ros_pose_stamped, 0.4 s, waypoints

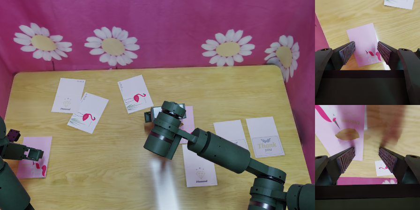R 480 -26 15, 39 1 -92, -3 100 0, 61. L 381 401 52, 24 -8 -97, -33 -94 0, 59. Camera 54 36 929, 46 -4 -89, -10 -100 0
right_pose: {position: {x: 0.4801, y: -0.0260, z: 0.0146}, orientation: {x: -0.016, y: 0.980, z: 0.001, w: 0.197}}
right_gripper: {position: 0.0609}
left_pose: {position: {x: 0.3812, y: 0.4012, z: 0.0515}, orientation: {x: 0.977, y: -0.167, z: 0.129, w: 0.021}}
left_gripper: {position: 0.0592}

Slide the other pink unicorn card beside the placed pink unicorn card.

right_pose: {position: {x: 0.4754, y: -0.0235, z: 0.0244}, orientation: {x: -0.014, y: 0.980, z: 0.002, w: 0.197}}
right_gripper: {position: 0.0604}
left_pose: {position: {x: 0.3812, y: 0.4012, z: 0.0515}, orientation: {x: 0.977, y: -0.167, z: 0.129, w: 0.022}}
left_gripper: {position: 0.0599}
